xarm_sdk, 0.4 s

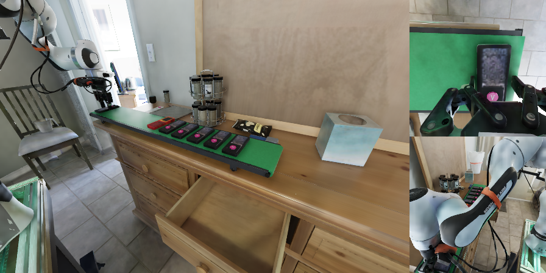R 445 477 56, -1 0 -100, -27 96 1, 67. Camera 250 -611 335, 59 66 -47, 73 -68 -4
arm.set_servo_cartesian([445.3, 477.1, 56.4, 179.7, -0.3, -164.4])
arm.set_gripper_position(650)

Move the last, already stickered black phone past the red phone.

arm.set_servo_cartesian([444.8, 475.1, 59.2, 179.9, -0.2, -164.3])
arm.set_gripper_position(648)
